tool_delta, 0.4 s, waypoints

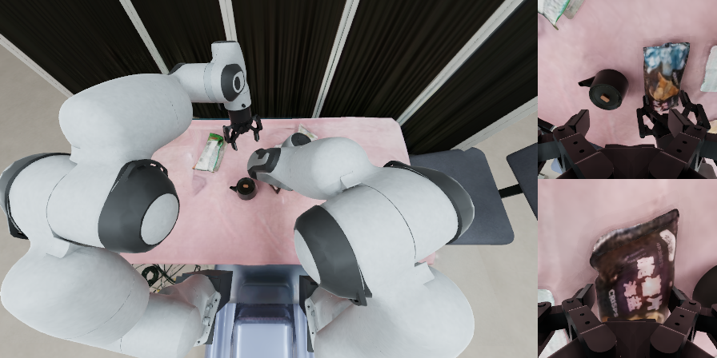R 11 826 360, -25 96 9, -78 -15 -60, 77. L -96 653 412, 8 92 -39, 84 15 52, 85. Camera 851, -1 93 38, 100 1 0

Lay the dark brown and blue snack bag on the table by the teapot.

R500500500500500500508 L500500500500500500499
